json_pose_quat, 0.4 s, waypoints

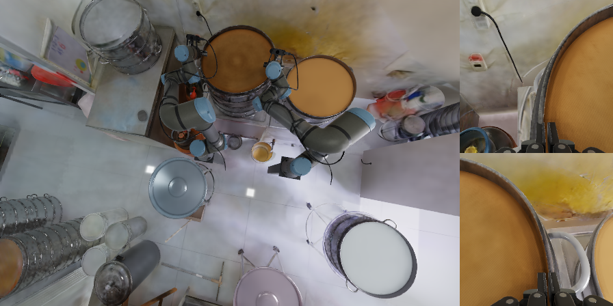R 633 -68 383, 70 -6 -71, -9 -100 0, 5. L 677 439 382, 70 -6 -71, -8 -100 0, 6. Camera -118 -3 1308, 12 12 -99, 19 -98 -10
{"right": {"position": [0.633, -0.068, 0.383], "rotation": [0.017, 0.923, -0.039, 0.382], "gripper": 0.005}, "left": {"position": [0.677, 0.439, 0.382], "rotation": [0.016, 0.924, -0.038, 0.381], "gripper": 0.006}}

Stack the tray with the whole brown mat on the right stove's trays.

{"right": {"position": [0.634, -0.073, 0.428], "rotation": [0.015, 0.923, -0.040, 0.383], "gripper": 0.000}, "left": {"position": [0.677, 0.434, 0.426], "rotation": [0.015, 0.923, -0.038, 0.383], "gripper": 0.000}}
